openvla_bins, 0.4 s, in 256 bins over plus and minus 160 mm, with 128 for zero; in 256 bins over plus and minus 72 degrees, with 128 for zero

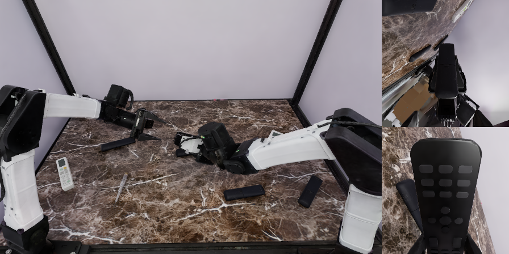R 27 54 747, -35 -17 92, 29 -95 -7, 37. L -105 12 733, 95 31 5, 31 -95 -7, 58. Camera 663, -1 -74 -68

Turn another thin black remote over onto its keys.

128 128 128 128 128 128 0 128 128 128 128 128 128 156
